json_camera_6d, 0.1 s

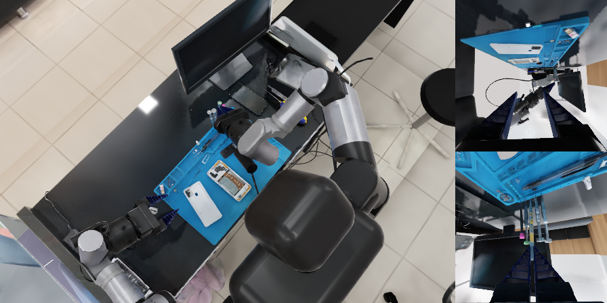R -26 -152 1281, -38 -47 80, -89 42 -18, 8. L -187 172 1179, 69 -37 62, -62 -74 25, 58. Camera 1313, 0 -31 -95
{"right": {"position": [-0.026, -0.152, 1.281], "rotation": [0.250, 0.778, 0.576, -0.891, 0.418, -0.178], "gripper": 0.008}, "left": {"position": [-0.187, 0.172, 1.179], "rotation": [-0.369, 0.556, 0.745, -0.623, -0.743, 0.245], "gripper": 0.058}}

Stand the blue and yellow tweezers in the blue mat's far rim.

{"right": {"position": [-0.023, -0.150, 1.284], "rotation": [0.236, 0.779, 0.580, -0.890, 0.413, -0.193], "gripper": 0.000}, "left": {"position": [-0.187, 0.172, 1.179], "rotation": [-0.370, 0.556, 0.744, -0.624, -0.742, 0.245], "gripper": 0.058}}
